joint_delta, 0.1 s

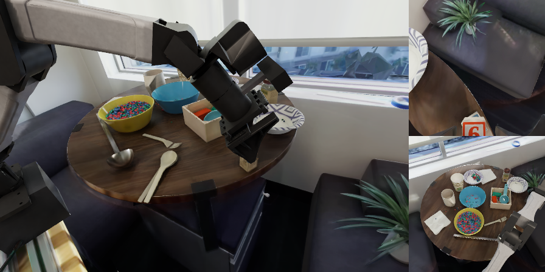R joints -43 138 122 -37 0 0, 419 -397 53, 43 -42 -80, -69 -72 1, 55. Camera 137 -587 335, 54 62 -58, 70 -70 -10

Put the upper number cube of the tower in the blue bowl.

R504504500508496495501
